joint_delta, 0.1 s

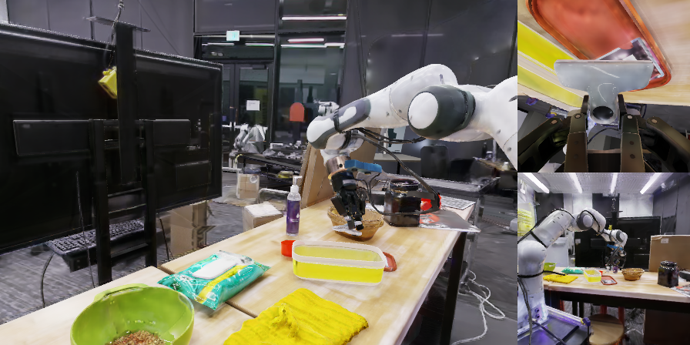R joints -19 44 2 -68 2 75 -20, 550 -171 100, -56 19 -80, -5 -98 -20, 31. Camera -21 611 420, 80 -58 -18, -58 -81 3

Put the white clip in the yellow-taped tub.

R500501499516501481507469
